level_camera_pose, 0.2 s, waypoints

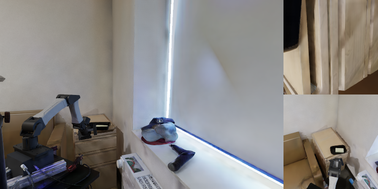R -525 545 1272, -16 63 76, 28 76 -58, 52. Camera 522, 0 13 99, 100 -2 0
R369636568484563576528576442052

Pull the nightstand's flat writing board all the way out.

R368637570484564575527576441052
